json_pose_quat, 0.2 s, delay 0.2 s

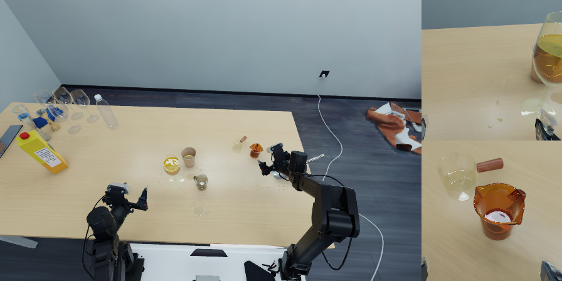R 442 -267 84, 73 44 -52, 51 -86 -1, 87. L 237 295 158, 96 -16 -22, -16 -99 1, 86. Camera -86 -2 872, 62 1 -78, 3 -100 1
{"right": {"position": [0.442, -0.267, 0.084], "rotation": [0.134, -0.841, -0.230, -0.470], "gripper": 0.087}, "left": {"position": [0.237, 0.295, 0.158], "rotation": [0.054, 0.778, -0.062, 0.623], "gripper": 0.086}}

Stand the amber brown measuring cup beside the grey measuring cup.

{"right": {"position": [0.451, -0.274, 0.085], "rotation": [0.136, -0.840, -0.232, -0.471]}, "left": {"rotation": [0.053, 0.778, -0.062, 0.623], "gripper": 0.087}}
